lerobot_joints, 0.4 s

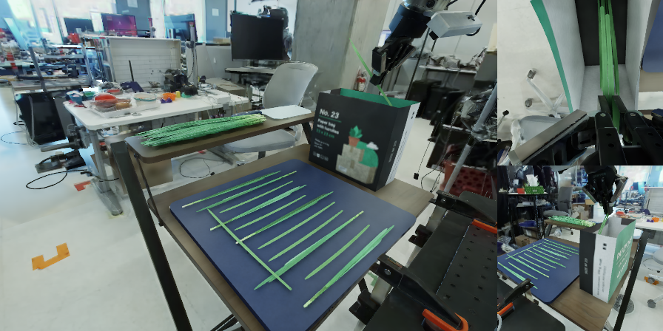R joints -5 15 -17 -126 7 163 -21, 604 -240 279, 34 -15 -93, 12 99 -12, 11. Camera 290 437 361, 68 -57 -46, -62 -78 4
{"j1.pos": -4.6, "j2.pos": 14.9, "j3.pos": -16.6, "j4.pos": -125.9, "j5.pos": 7.5, "j6.pos": 163.2, "j7.pos": -20.7, "grip.pos": 12}

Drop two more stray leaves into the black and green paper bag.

{"j1.pos": -9.0, "j2.pos": 16.8, "j3.pos": -11.9, "j4.pos": -128.0, "j5.pos": 12.8, "j6.pos": 170.6, "j7.pos": -26.9, "grip.pos": 0}
